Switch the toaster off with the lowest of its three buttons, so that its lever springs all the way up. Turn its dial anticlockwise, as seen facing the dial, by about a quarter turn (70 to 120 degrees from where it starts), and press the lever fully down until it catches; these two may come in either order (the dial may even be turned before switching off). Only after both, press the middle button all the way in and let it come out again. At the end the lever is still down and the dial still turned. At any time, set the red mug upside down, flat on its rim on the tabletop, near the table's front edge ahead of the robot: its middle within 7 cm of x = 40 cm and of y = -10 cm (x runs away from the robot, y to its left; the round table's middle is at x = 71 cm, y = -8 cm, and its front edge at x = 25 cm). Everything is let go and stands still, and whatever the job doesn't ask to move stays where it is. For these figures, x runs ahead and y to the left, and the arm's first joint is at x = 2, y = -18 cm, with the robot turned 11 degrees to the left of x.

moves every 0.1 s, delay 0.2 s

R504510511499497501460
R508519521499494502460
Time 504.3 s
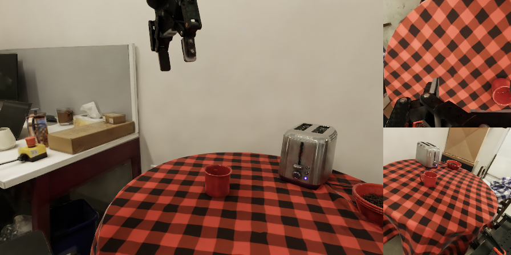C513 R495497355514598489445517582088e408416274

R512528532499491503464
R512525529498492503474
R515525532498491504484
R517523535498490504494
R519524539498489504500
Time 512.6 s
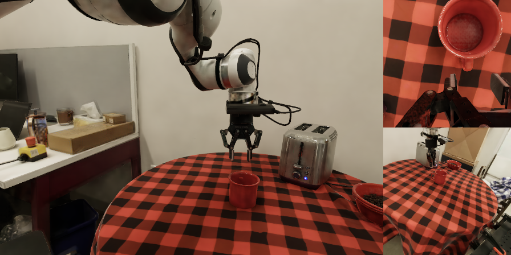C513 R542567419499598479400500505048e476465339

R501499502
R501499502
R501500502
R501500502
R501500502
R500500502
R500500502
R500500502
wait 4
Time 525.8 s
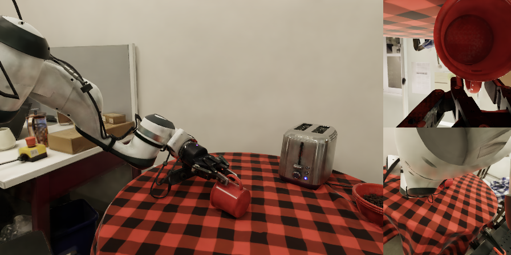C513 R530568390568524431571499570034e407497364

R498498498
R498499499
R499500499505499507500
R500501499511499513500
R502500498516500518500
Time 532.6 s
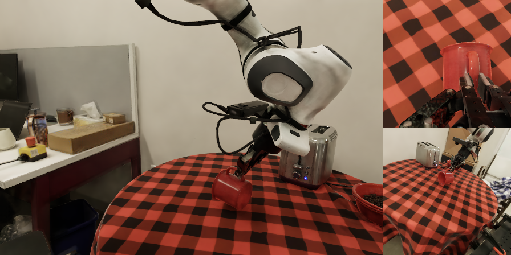C513 R533563387462584540571499570013e466439326

hold
hold
hold
hold
R493496497494501494490
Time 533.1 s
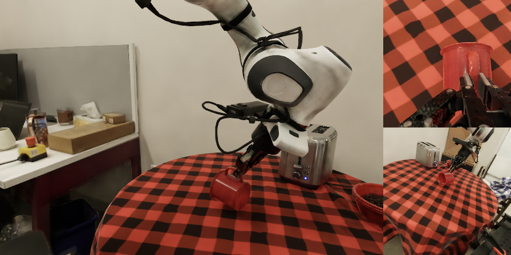C513 R533563387461583540572500570013e464438326

R484491494488503489490
R475487492483504483490
R468483493482505480490
R464484492482505480490
R464486489483505480490
R467490486483505480490
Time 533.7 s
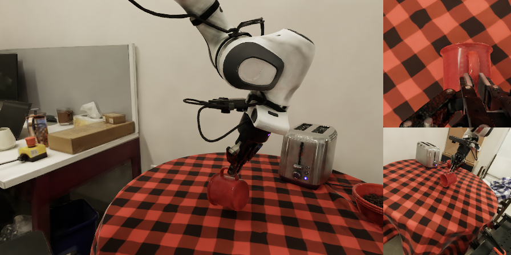C513 R528560385475594523574503567013e456433326

R469493485483505480490
R470496487483504481490
R471499489483504482490
R472502491484504482490
R474504493484503482490
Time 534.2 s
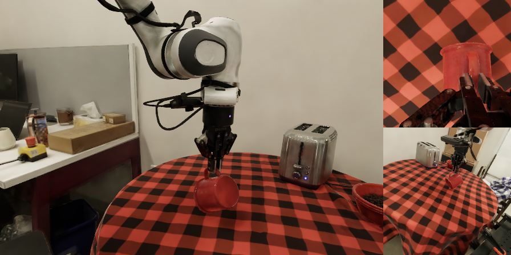C513 R515557380498600496578504562013e441425322

R475507493483503482490
R475509493482503483490
R477513492480503484490
R480516492479503484490
R483520492478503483490e471528544
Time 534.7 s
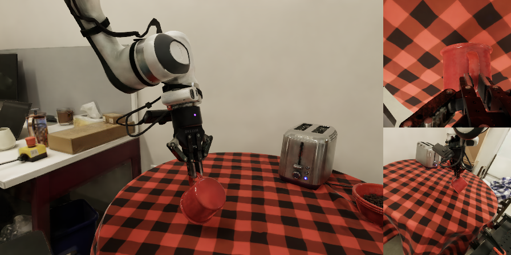C513 R503559375520593469583502556013e431425325

R485521494477502483490e469535549
R486524496476502483490
R486526497476502484490
R492521502482500488490
R494522503484500490490
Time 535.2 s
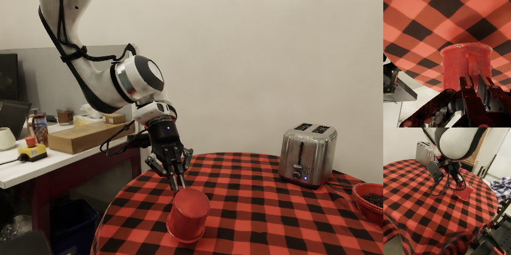C513 R493566368532575443587501550013e421433336

R494520502485500492490
R492519501486501493490
R491518503488501494490
R492519505492500497490
R493518506494500499490
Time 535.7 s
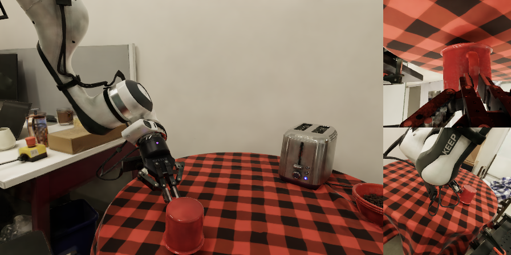C513 R491571365540559430587499549013e414444347

R494518506496500500490
R494517505497501501490
R493517505497501501490
R493517505497501502490
R493515505
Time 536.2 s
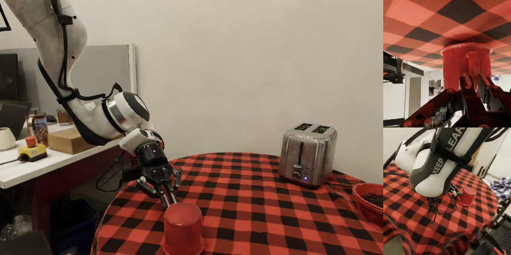C513 R491575365542554427587498549013e412450351

R494513505
R494511505
R494510505
R494510505
R495509504
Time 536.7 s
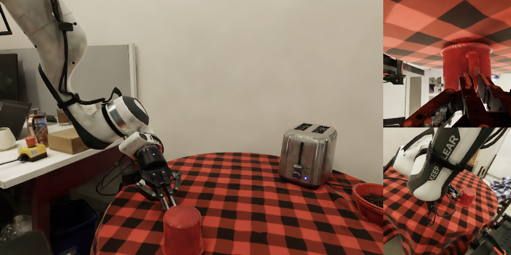C513 R490577365542552426587498549013e411453353

R498506503
R500504501
R501502500
hold
hold
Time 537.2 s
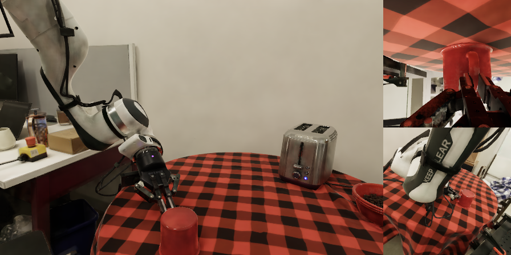C513 R489578366541552425588500548013e411454354

hold
hold
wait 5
R500502500501499500527
R500502500501499500527
R500502500501500500526
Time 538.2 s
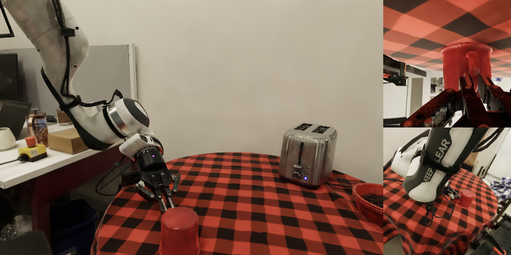C513 R489578366541552425588501548013e412454354

R500499499500500499517
R500498499500500499507
R500497500
R500497500
R500497500
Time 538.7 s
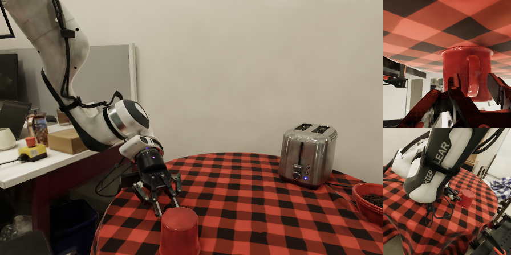C513 R489579366541553426587501548040e411454354

R500497500
R500497500
R500497500
R500497500
R495486511502500500500
R490475521
R493457523510501503500
R499442519517503506500
R507437511522505509500
R513439504525505512500
R518454501526504514500
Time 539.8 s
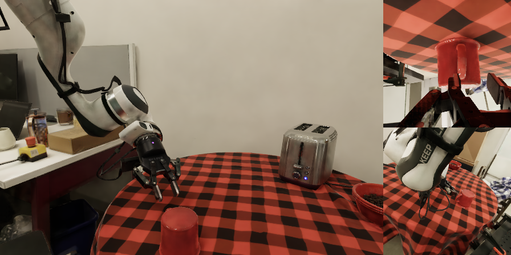C513 R489567375539563433588495547040e413445347

R521468501527502515500
R526483503527502514500
R530492506527502513500
R533497508527502513500
R534500511527502513500
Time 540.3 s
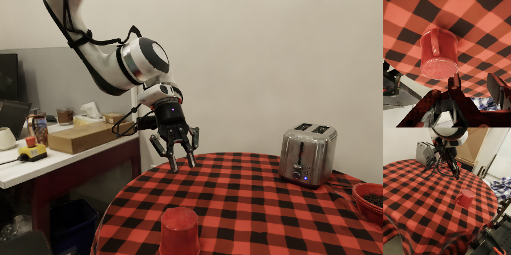C513 R499554377527585454591493541040e424428331

R535500513526502513500
R536500514526502512500
R536500516526502511500
R537500517526502511500
R538499517526502510500
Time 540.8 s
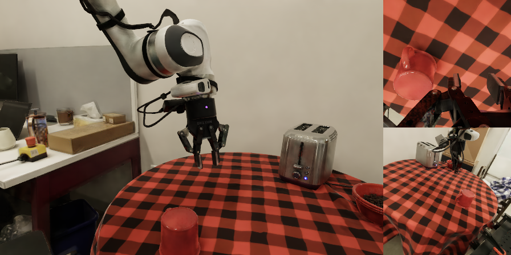C513 R515554381511599488594494533040e436424322

R540498519526502510500
R543497520526502510500
R545498521526502509500
R548503522526502508500
R548507523525503509500
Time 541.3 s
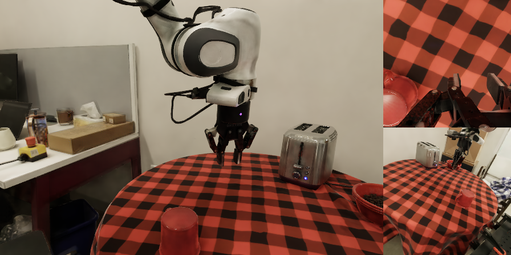C513 R529553385498597523597496526040e446426320

R548512524524505508461
R550515525523506507461
R539515523517505505464
R539517523515507504474
R540518525516509503484
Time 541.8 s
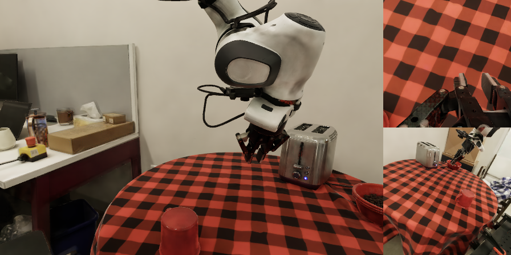C513 R546554389496586552599496515016e458431322

R535517523514508503494e532527508
R539521521514510502500e533530508
R543523520514513501500
R539521518512512500500
R542524518511514499500
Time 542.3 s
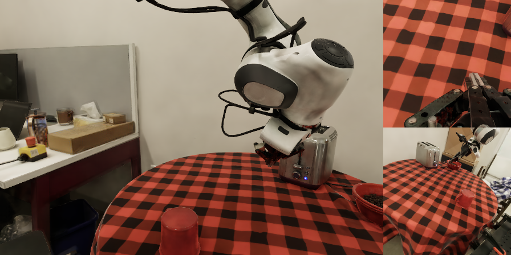C513 R558558394502575566600497500000e467438324

R545525519511516498500
R540523518509514498500
R542525517510515498500
R542525516510515498500
R542524515510515498500
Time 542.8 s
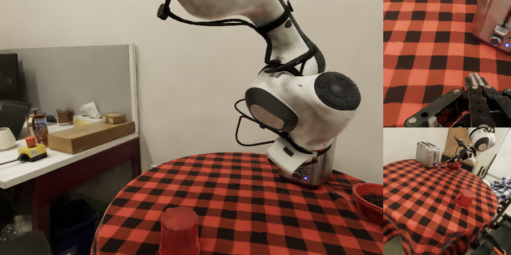C513 R569563398515567573598497482000e473446326

R532521512507510499500
R529519511506509499500
R526516510505508499500
R525515510505508498500
R523515509504507498500
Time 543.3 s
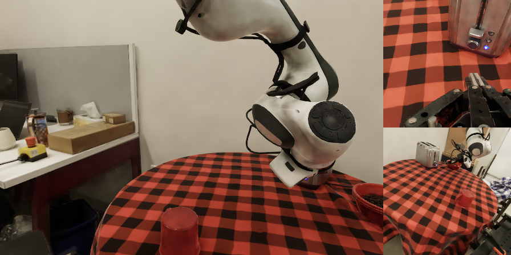C513 R580568401527559576594499467000e479454328

R520515508504506498500
R519514508503506499500
R518514507503505499500
R518513507503505499500
R516513506503505499500
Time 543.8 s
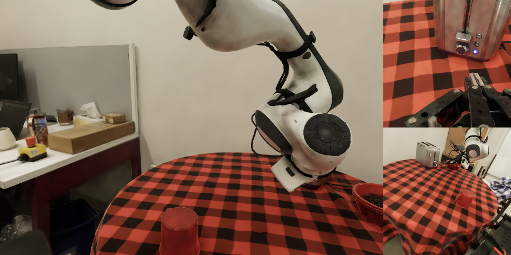C513 R585570402533556576592500460000e481458329

R514512505502504499500
R511512505502503499500
R509510504
R508510504
R507509503
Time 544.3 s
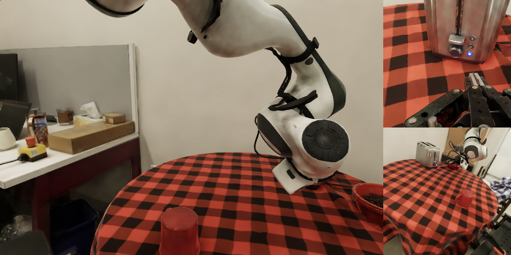C513 R587571403536554576590501457000e482460330

R507509504
R506508503
R504507502
R503504501
hold
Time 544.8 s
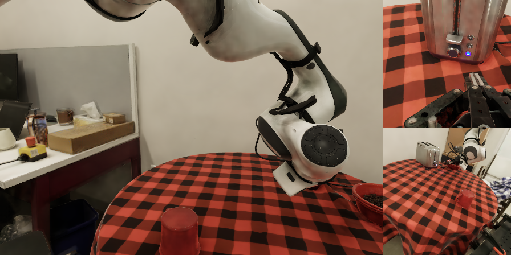C513 R588573404537553576590501456000e483462330

hold
R499497500
R498498500
R498498499
R498499499
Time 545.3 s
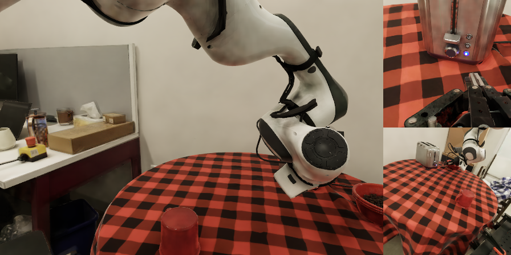C513 R589573404537553576590500456000e484464330

R498499499
R498499499
R498499499
R498499499
R501508510
R504517520499501500500
R505518521
R508523526499502500500
R510525526
R512524525
R512521521
R513516519
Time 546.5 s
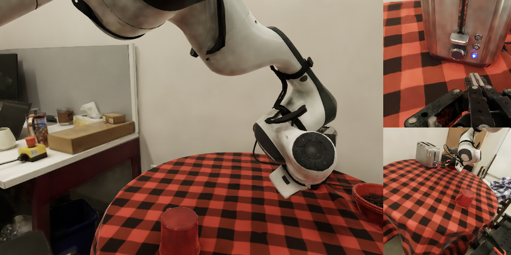C513 R589578410538553576590499456000e484469333

R513512517501502501500
R513509516
R511508514
R510508513
R510508513
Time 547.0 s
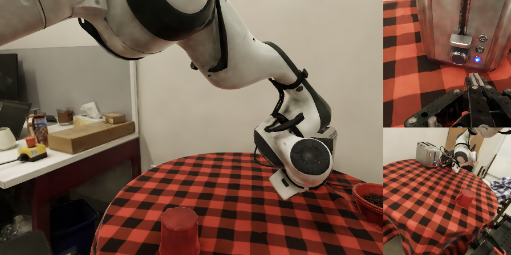C513 R592581416539553576589499454000e485477335

R509508512
R508508511
R506507509
R504507507
R503506506
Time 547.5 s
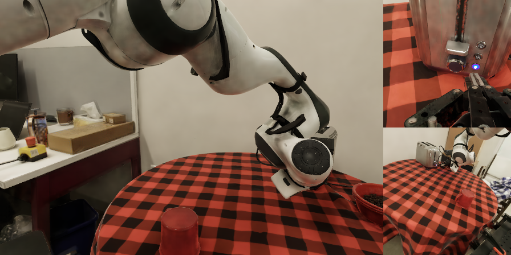C513 R595582418540552576589500454000e486481335

R502506505
R502506505
R501506504
R501505503
R501503501
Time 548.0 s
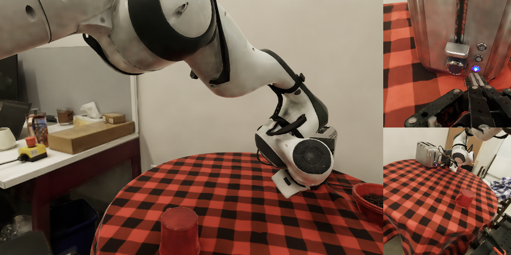C513 R595583419539553576589500454000e486483336

hold
hold
R501498499
R500498499
hold
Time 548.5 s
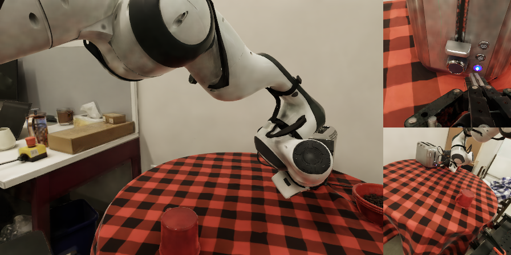C513 R596584420539553575589500454000e485484337

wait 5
R500500501
R501500502
R502501503
R503501505
R503501505
R503502504
R503503503
R502503503
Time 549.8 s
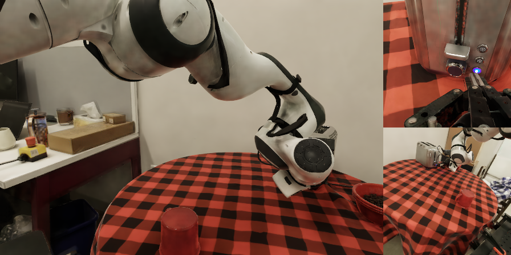C513 R596583420539553575589500454000e485485337

R503503503
R503502503
R504500504
R503499504
R503499503
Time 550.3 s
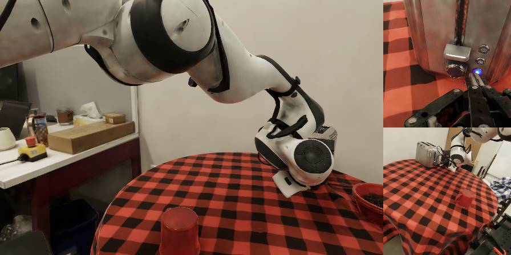C513 R597584421539553575589500454000e486486337

R502499502
R501498502
R501498502
R501498502
R501498502
